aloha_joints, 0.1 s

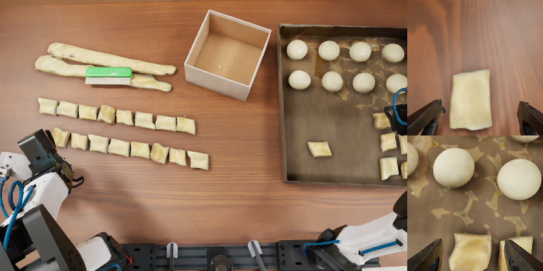R joints -44 104 64 -22 -30 -45, 353 -478 86, 63 8 -77, 13 -99 0, 52. L joints 30 83 27 -3 -32 -41, 207 466 44, 12 66 -74, 98 -19 -1, 62. Camera 38 27 919, 29 0 -96, -2 -100 -1
[0.516, 1.455, 0.475, -0.053, -0.555, -0.710, 0.65, -0.769, 1.815, 1.114, -0.391, -0.524, -0.781, 0.55]

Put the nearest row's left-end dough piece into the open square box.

[0.561, 1.475, 0.494, -0.030, -0.547, -0.664, 0.66, -0.769, 1.815, 1.114, -0.391, -0.524, -0.781, 0.56]
